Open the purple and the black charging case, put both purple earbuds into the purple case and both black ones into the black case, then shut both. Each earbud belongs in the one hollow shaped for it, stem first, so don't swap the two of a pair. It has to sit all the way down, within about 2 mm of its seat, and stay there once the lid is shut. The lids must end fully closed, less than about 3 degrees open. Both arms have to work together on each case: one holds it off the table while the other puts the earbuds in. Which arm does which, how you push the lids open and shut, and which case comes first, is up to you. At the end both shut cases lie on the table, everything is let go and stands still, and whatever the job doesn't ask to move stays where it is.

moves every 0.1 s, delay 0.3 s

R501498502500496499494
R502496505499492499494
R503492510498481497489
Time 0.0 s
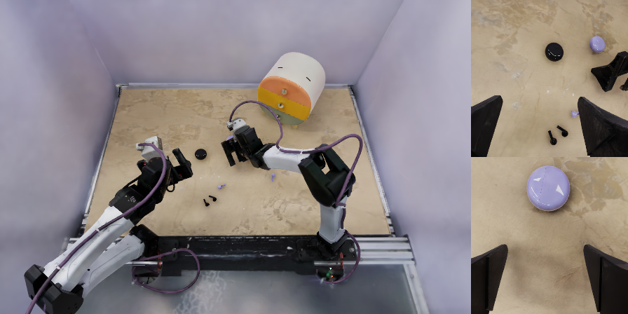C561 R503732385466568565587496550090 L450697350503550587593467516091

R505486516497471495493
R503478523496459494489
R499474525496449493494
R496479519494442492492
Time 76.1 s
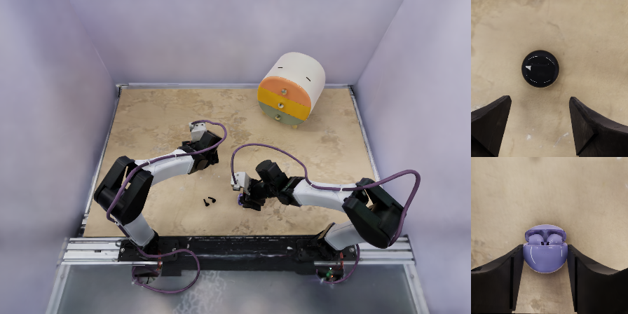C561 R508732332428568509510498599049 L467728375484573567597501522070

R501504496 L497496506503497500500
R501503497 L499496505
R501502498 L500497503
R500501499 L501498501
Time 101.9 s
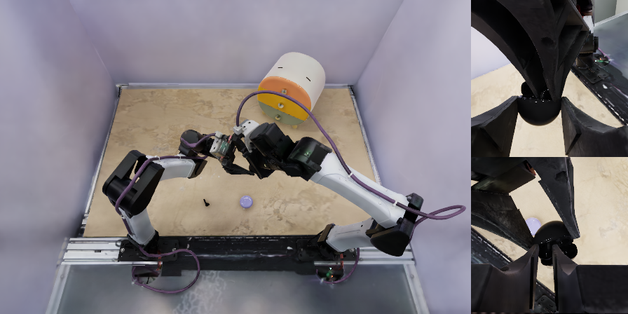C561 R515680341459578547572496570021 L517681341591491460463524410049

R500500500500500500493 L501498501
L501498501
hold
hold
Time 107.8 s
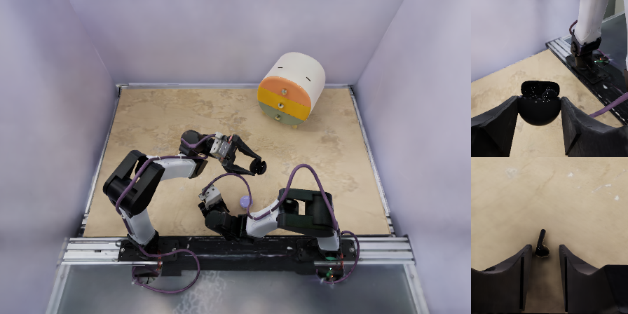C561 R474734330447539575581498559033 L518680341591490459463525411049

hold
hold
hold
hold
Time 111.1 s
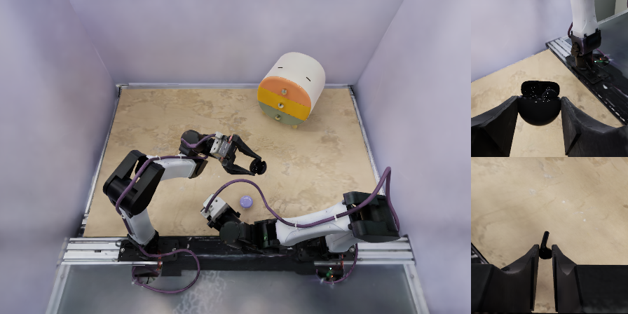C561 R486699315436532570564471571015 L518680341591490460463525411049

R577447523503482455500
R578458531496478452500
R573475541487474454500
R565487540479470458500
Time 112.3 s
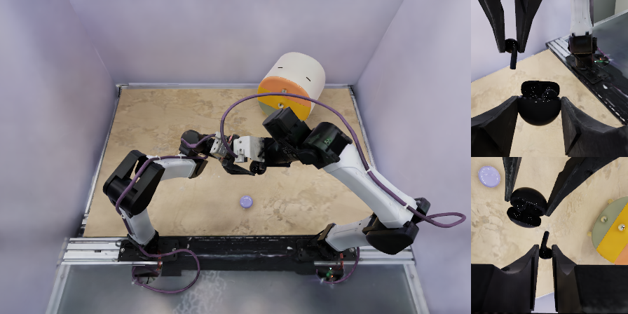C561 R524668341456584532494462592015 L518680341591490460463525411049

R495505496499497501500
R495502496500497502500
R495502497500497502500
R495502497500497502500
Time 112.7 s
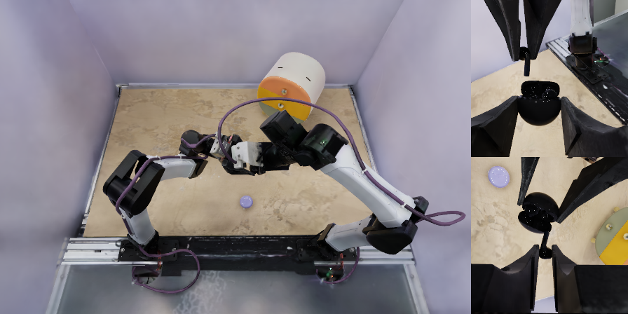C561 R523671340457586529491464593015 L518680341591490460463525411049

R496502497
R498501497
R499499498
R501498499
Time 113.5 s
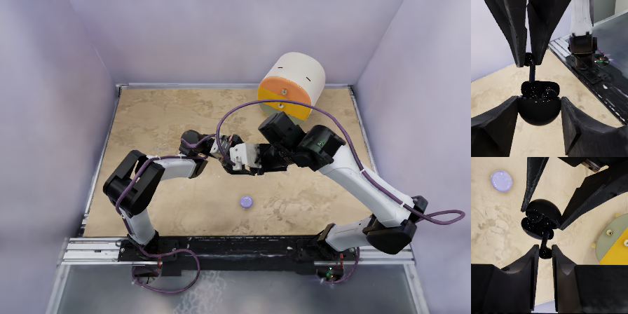C561 R521672339455585527489464593015 L518680341591490460463525411049

hold
hold
hold
R498505501
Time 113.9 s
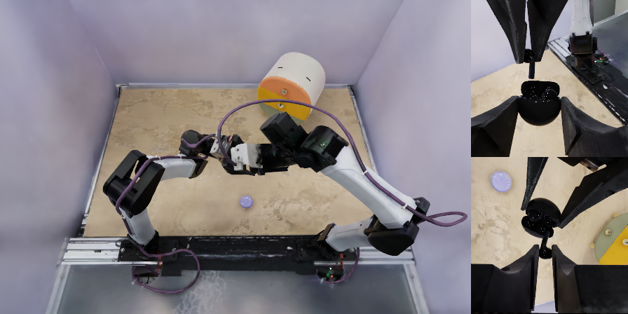C561 R522671339454585528489464593015 L518680341591490460463525411049

R496508502
R496509502
R495507503
R494506505
R493507506
R494506505
R494506506
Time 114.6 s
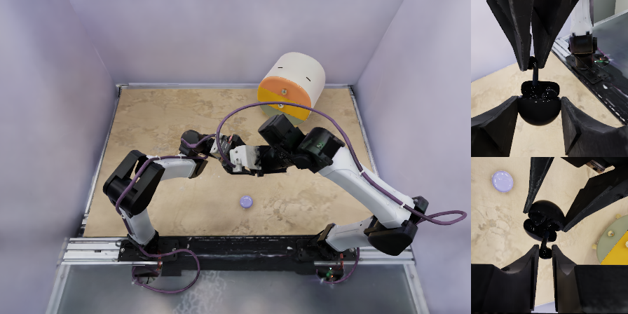C561 R521674339455585527488465593015 L518680341591490460463525411049

R493507506
R494506505
R495506505
R496505504
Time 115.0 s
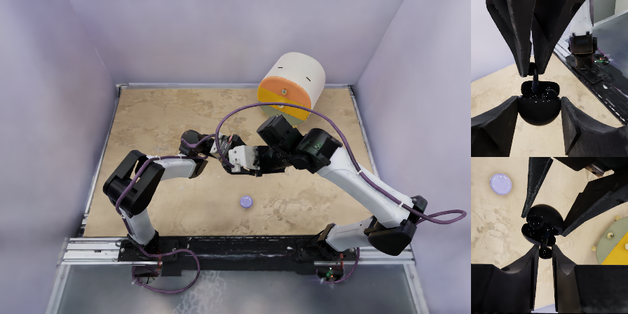C561 R520675340454585528489464592015 L518680341591490460463525411049

R497505504
R497505503
R497505503
R498505503
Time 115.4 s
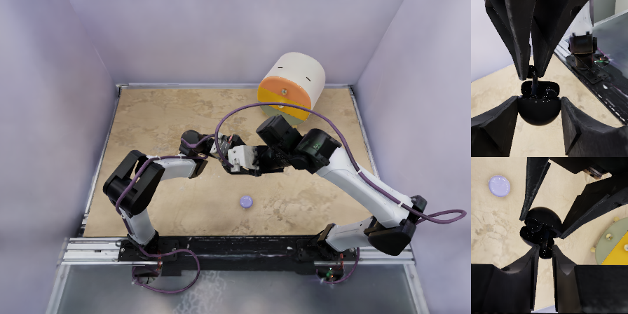C561 R520675340454584528489463592015 L518680341591490460463525411049

R498504502
R500502501
hold
hold
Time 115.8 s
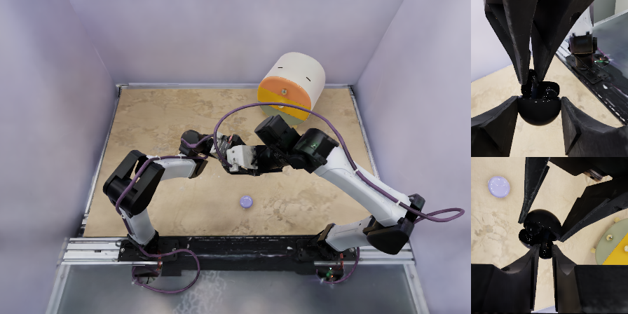C561 R519676341454585527488464593015 L518680341591490460463525411049

hold
R500499500
R498498500501501501500
R498498500
R498498500
R499499501
R499500502
R498501503
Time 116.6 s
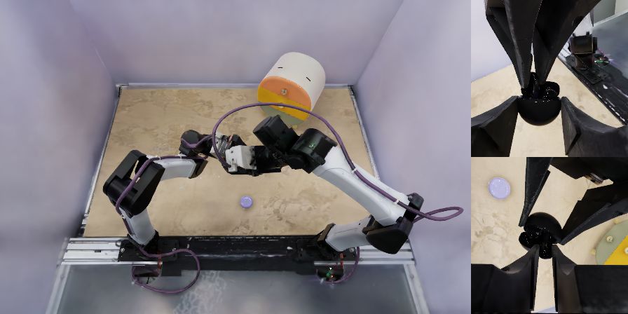C561 R518676340454584527488464593015 L518680341591490460463525411049

R498503503
R497504504
R497505505
R497506506
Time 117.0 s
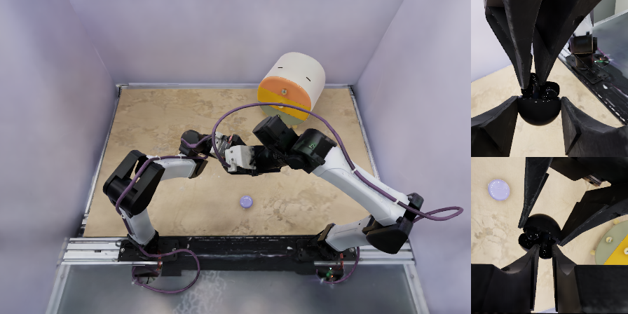C561 R518676341453584528489463592015 L518680341591490460463525411049

R498507506
R499505506
R499503504
R500501503
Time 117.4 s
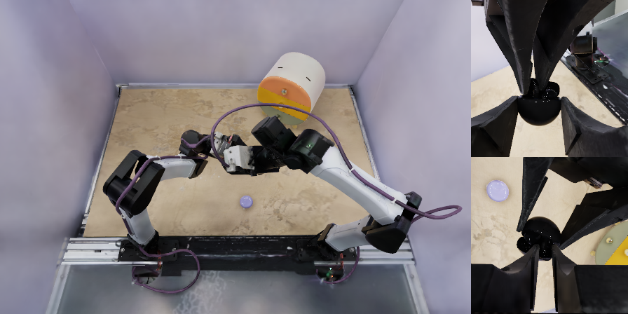C561 R517678341454584528489463592015 L518680341591490460463525411049

R500501502
R500501503
R500501502
R500501502
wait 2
R500500501500500500514
R500500501500500500505
hold
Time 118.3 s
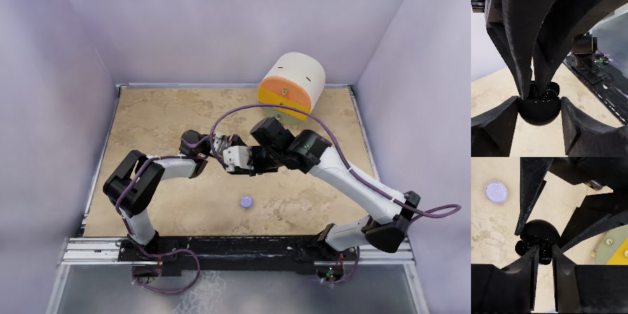C561 R516679342454584528489463592015 L518680341591490460463525411049

hold
hold
L500498500
hold
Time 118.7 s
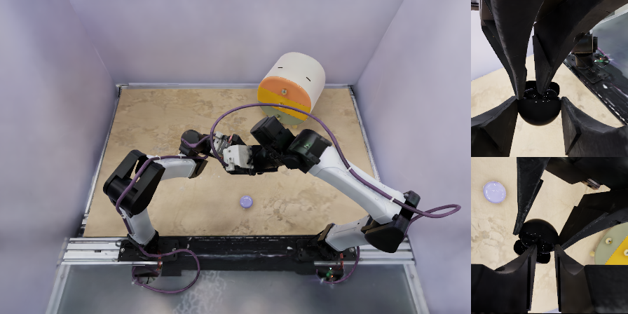C561 R516679343454584529490463592021 L518680341591491460463525410049

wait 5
R503493495
R506486490
R509481488
R511476487
R510479489
R508483491
R506487494
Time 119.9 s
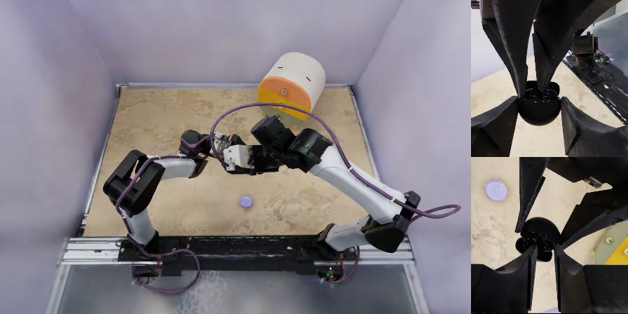C561 R517677342455585528489464592020 L518680341591490460463526411049

R505487495
R503486496502501503500
R503486497502501503500
R502487497502501503500
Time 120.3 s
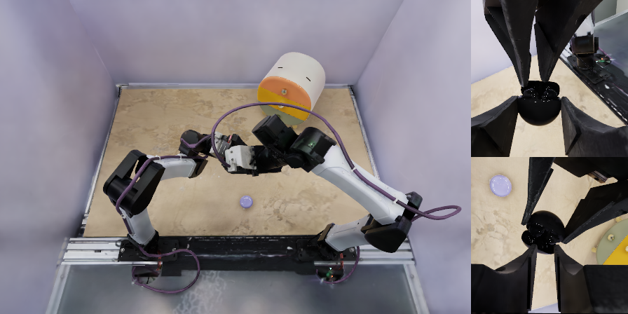C561 R519676340456586526488465593020 L518680341591490460463527411049

R502491499
R502496499
R501501501
R500502501
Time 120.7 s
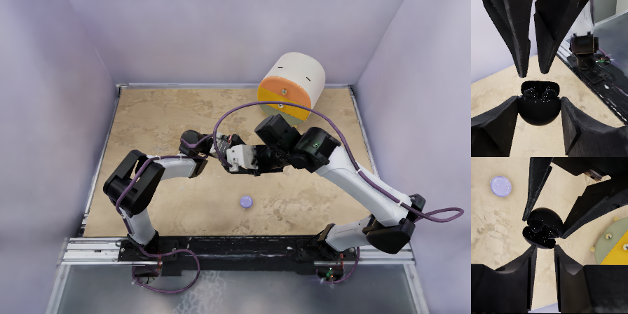C561 R519672339453584528489463592020 L518680341591490460463526411049

R500502502
R500502502
R500502502
R500502502
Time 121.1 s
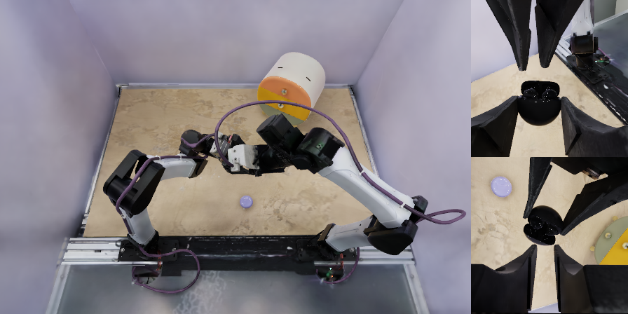C561 R519672339453584528489463592020 L518680341591490460463525411049

R499502502
R499501502
R499502501
R499501501
R499501501
R499502501
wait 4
L500503501499499502490
L501507503499498503490
L503517508498497506490
L505523512499495509490
L508538520498492514490
L511549526498489518490
L512565532498487523490
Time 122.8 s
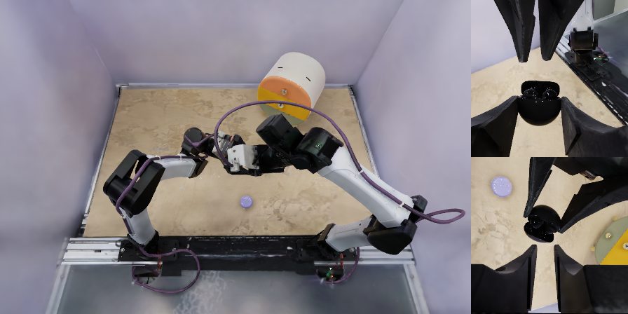C561 R519673339454584528489464593020 L518685343592494461463519409049

L512580534496486527490
L512591530494488527490
L510594523493490526490
L506577512496494520490
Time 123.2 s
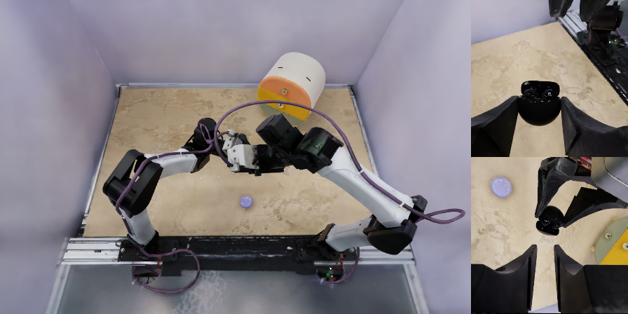C561 R519672339453584528489463592020 L521695352596507472471512405049

L505555508500497514490
L506531503505500512490
L508517501507502512490
L508510499507503513490
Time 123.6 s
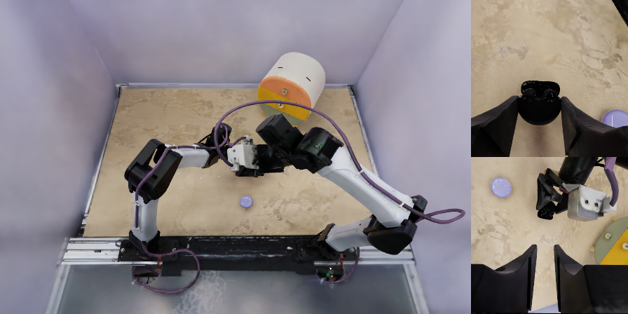C561 R519672339453584528489463592020 L523725359593532482483494402049

L505510497506504515490
L500512495505503518490
L498513494504503520490
L496514493503503521490
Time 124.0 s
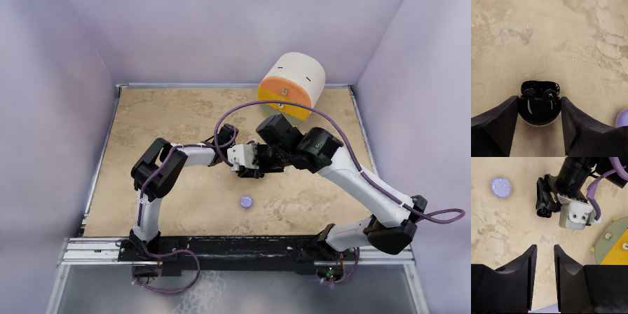C561 R519672339453584528489463592020 L525728361589543485484498401049

L496515493503503522490
L494517493502503519490
L493519493502503517490
L494516493501503511490
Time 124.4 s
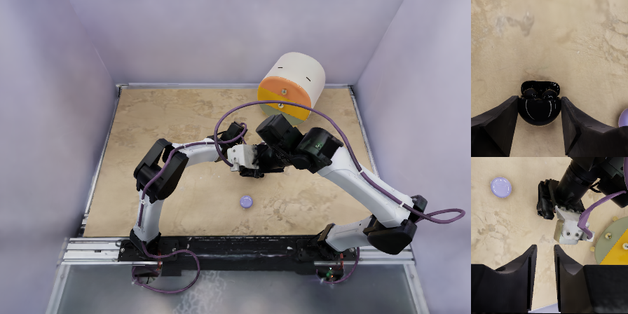C561 R519673339453584528489463592020 L526730361578561488484500401049

L494516493500503508490
L496514492499503505490
L499511492498504503490
L502507492499504501490
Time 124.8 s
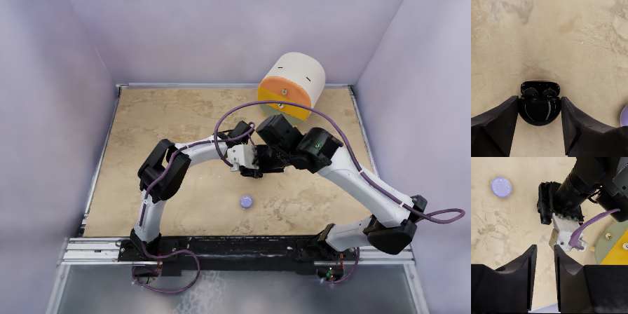C561 R519673339454584528489463592020 L524732362570570490485501401049

L504503493499504499490
L505501495500504498490
L505499497500503498490
L504499498
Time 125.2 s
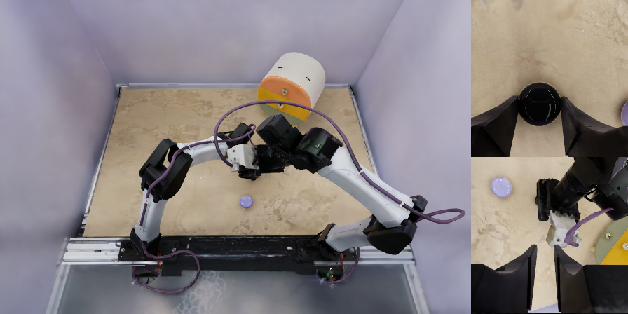C561 R519673339454584528489463592020 L522735361567573489484499401049

L503498498
L503498498
L503498498
L502498499
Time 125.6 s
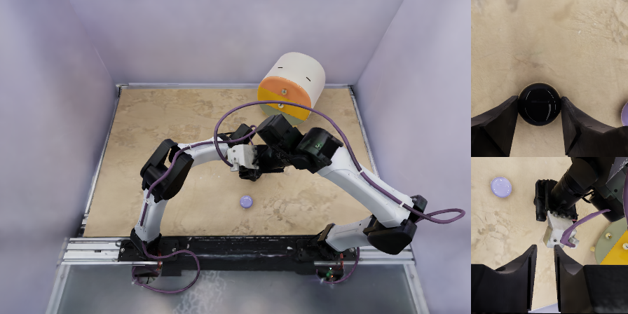C561 R519673339454584528489463592020 L523735360567573488482500402049

L502498500
L501498500
hold
hold
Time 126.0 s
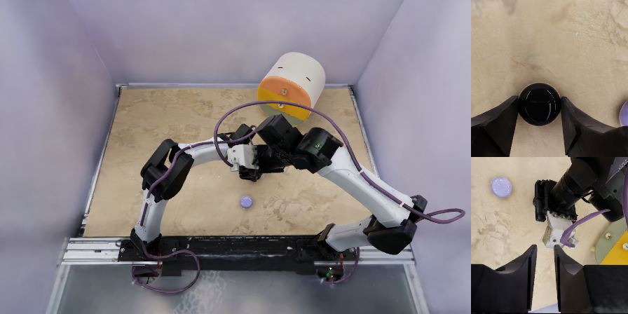C561 R519673339454584528489463592020 L523735360568572486481499402049

hold
L500499501500499500524
L500499501500499500524
L500499501500499500523
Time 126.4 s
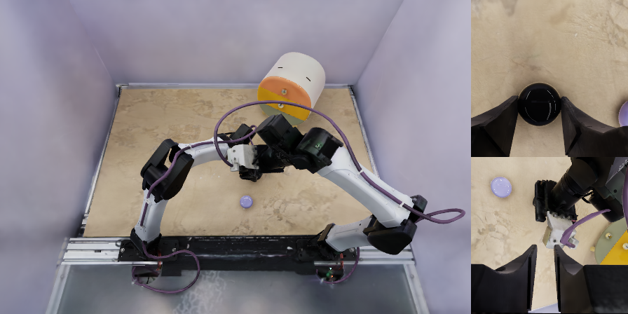C561 R519673339454584528489463592020 L524735359568572486481499402049

hold
hold
hold
hold
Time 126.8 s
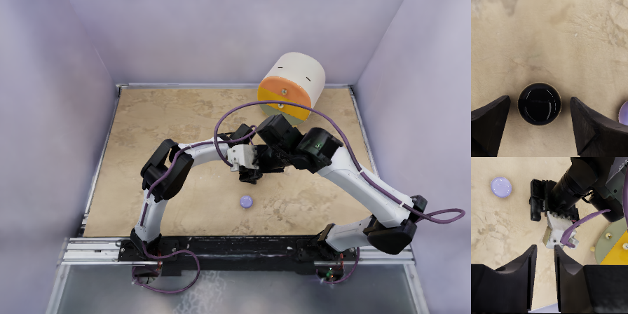C561 R519673339454584528489463592020 L524735360568572486481499402072

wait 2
L494496503
L487491505
L473480507
L460469508
L452460510
L451456508
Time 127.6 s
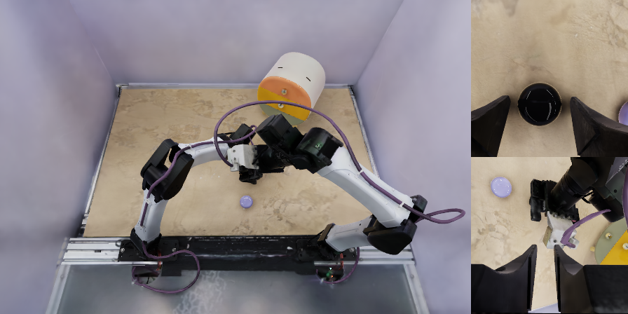C561 R519673339454584528489463592020 L523735359568572486482498402072

L461466500
L471478494499503500500
L482488492499503501500
L488492492499503501500
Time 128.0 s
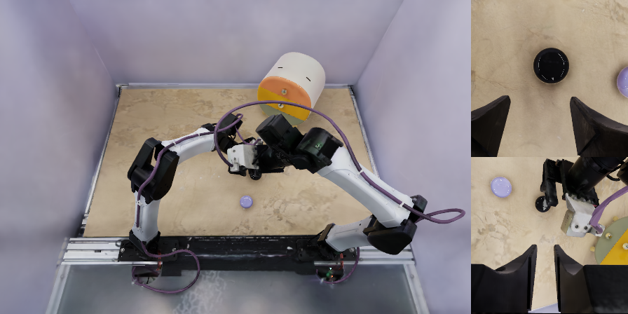C561 R519673339454584528489463592020 L512725365569572489485500401072

L491492494
L492491496
L493490497
L493490498
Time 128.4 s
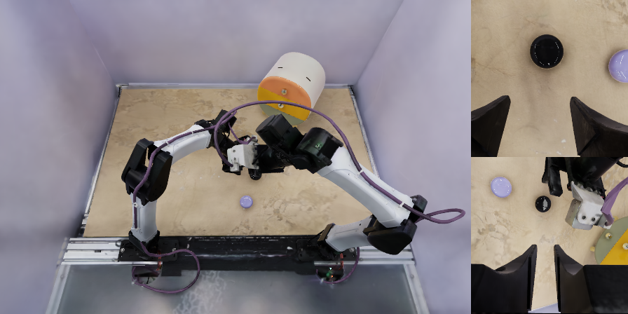C561 R519673339454584528489463592020 L508723364568572487483498401072

L495490499
L496493499
L498498499
hold
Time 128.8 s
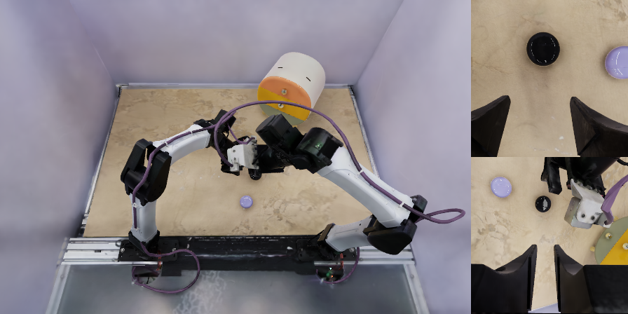C561 R519673339454584528489463592020 L507722363568572486482498402072

L500503499
L500503500
L500503500
L500503500
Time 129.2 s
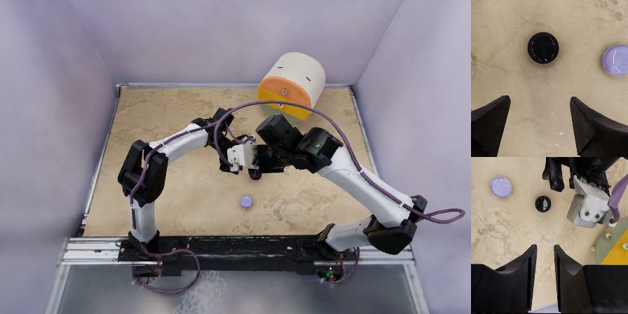C561 R519673339454584528489463592020 L506720363568572487481499402072

L500503500
L500503500
L500503500
L500503500
L500502500
L500502500
L500502500
L500502500
L500502500
L500502500
L500502500
L500502500
L500502500
L500502500
L500502500
L500502500
hold
L500502500
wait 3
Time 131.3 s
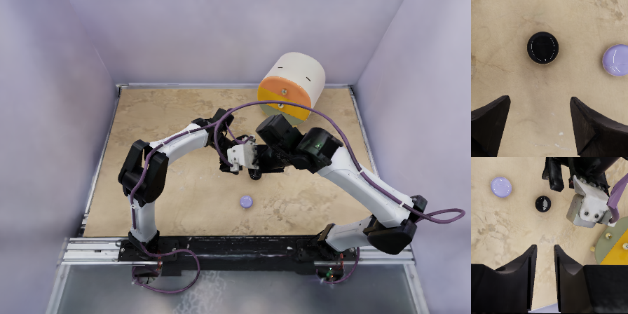C561 R519673339454584528489463592020 L506720363568572486481499402072

done
